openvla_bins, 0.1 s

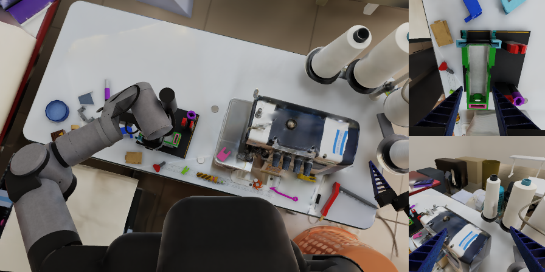R 416 43 775, -36 -83 43, 93 -37 5, 103. L -128 -6 1065, -5 17 98, 30 -94 18, 51. Camera 1159, 0 -18 -98

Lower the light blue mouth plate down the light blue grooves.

128 128 128 128 128 128 255 124 126 128 128 127 110 134
